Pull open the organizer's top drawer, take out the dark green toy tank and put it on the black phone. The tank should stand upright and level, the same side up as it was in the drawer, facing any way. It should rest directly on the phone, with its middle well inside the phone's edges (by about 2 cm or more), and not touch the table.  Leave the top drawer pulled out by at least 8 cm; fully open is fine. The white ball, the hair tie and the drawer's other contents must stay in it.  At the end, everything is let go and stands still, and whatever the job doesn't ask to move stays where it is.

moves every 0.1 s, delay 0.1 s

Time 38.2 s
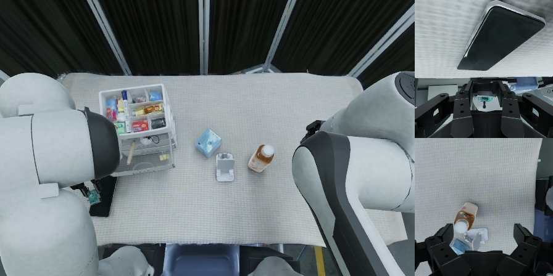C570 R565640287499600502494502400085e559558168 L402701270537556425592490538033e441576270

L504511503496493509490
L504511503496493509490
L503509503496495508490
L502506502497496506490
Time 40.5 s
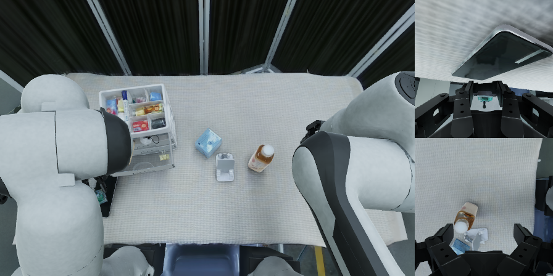C570 R565640287499600502494502400085e559558168 L404707270537555425589503546033e443581274

L496510501
L497509501
L497509501503500499490
L497507502503500498490
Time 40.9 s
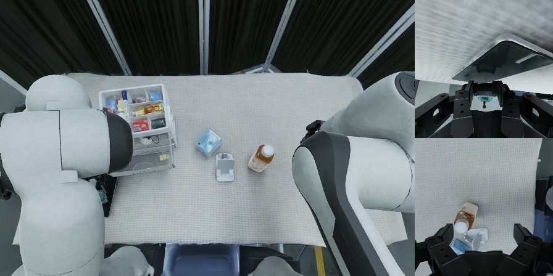C570 R565640287499600502494502400085e559558168 L404709270537555425589503546033e443582275

L498506501503500498490
L498505501502500498490
L498504501
L497504501
L497504501502500498490
L498503501
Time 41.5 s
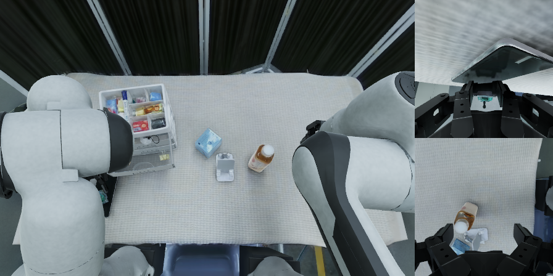C570 R565640287499600502494502400085e559558168 L404710271537555425589503546033e443583275

L498502501
hold
hold
hold
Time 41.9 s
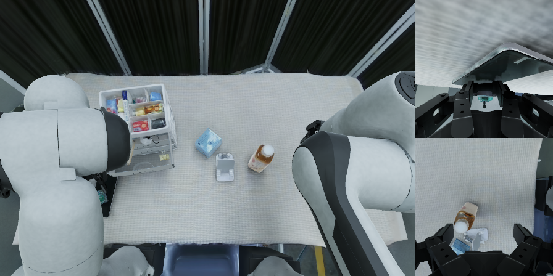C570 R565640287499600502494502400085e559558168 L403711271538556426589501546033e442583275

hold
L501500499500500500520
L500500499500500500520
L500500499500500500520
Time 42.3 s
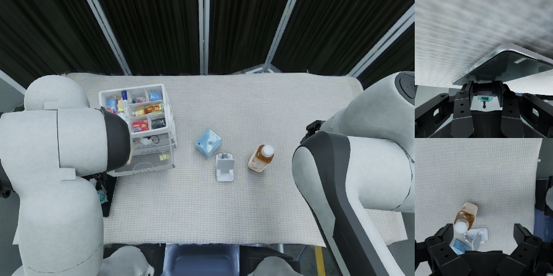C570 R565640287499600502494502400085e559558168 L403711271538556426589501546036e442583275

L500500499500500500514
L500500499500500501505
hold
hold
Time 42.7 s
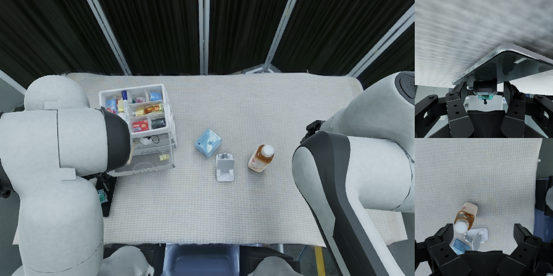C570 R565640287499600502494502400085e559558168 L403711271538556426589501546053e442583275

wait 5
L499493502
L498487505
L496479509
L495471512
L496462513
L497454512
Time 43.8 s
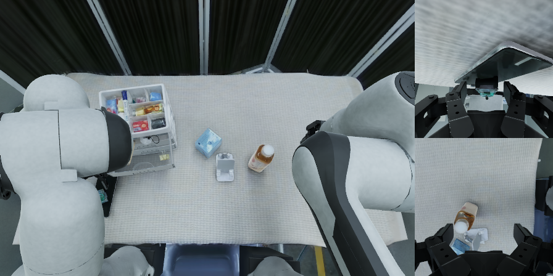C570 R565640287499600502494502400085e559558168 L402709273537557427589502546053e443582274

L497446511
L498440510
L499452507
L501466504
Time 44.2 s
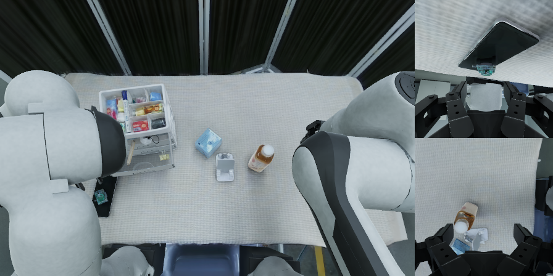C570 R565640287499600502494502400085e559558168 L400697276537557427589501546053e442577270

L501479500
L501486497
L500489496497500500500
L500489496497500500500
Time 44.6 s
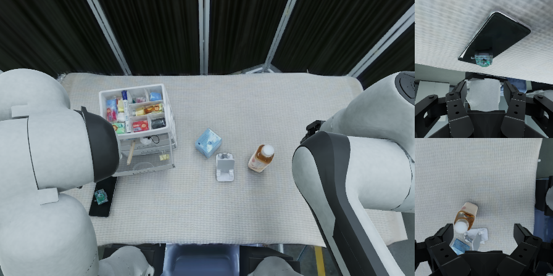C570 R565640287499600502494502400085e559558168 L400693277538558427589500546053e442574267

L500490498
L500492500
L500495501
L500497502
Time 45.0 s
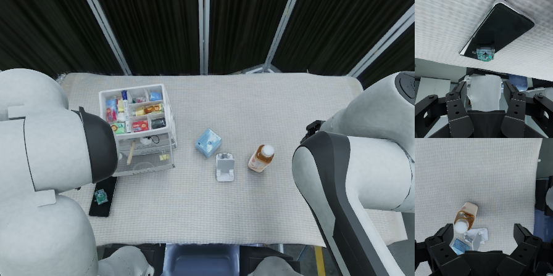C570 R565640287499600502494502400085e559558168 L400691276537556426589501546053e441573267

hold
hold
hold
L499502500
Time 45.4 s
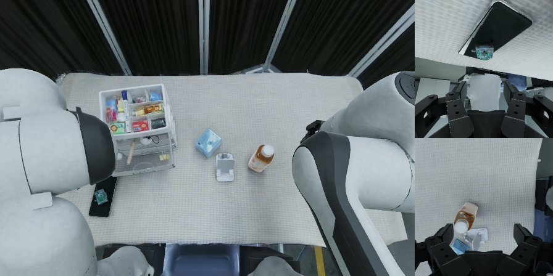C570 R565640287499600502494502400085e559558168 L401690276538556426589501546053e441572266

L499502500
hold
hold
hold
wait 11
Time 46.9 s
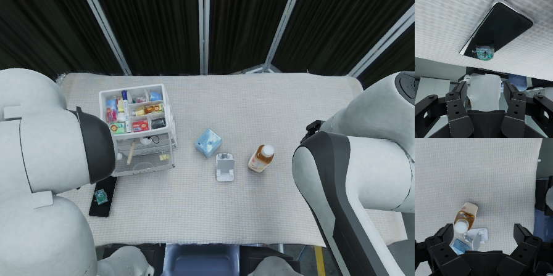C570 R565640287499600502494502400085e559558168 L400691276538556426589501546053e441573266

hold
hold
hold
hold
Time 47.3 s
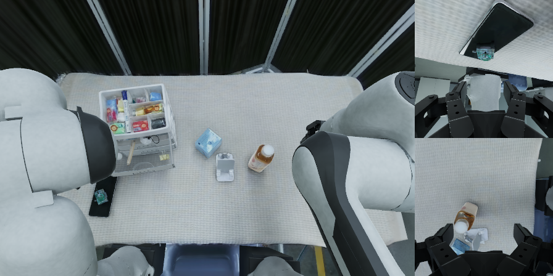C570 R565640287499600502494502400085e559558168 L400691276537556426589502546053e441573267

hold
hold
hold
hold
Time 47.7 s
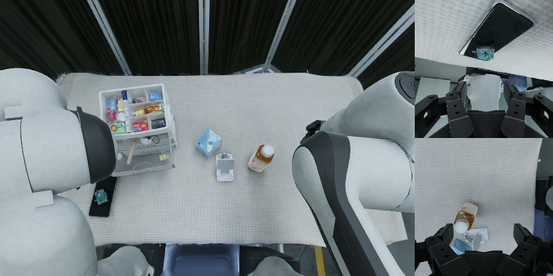C570 R565640287499600502494502400085e559558168 L400691276537556426589502546053e441573267

hold
hold
hold
hold
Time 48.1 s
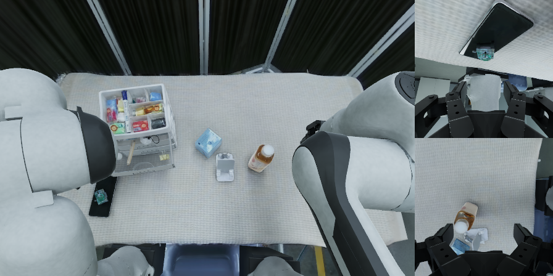C570 R565640287499600502494502400085e559558168 L400691276538556426589501546053e441573267

done
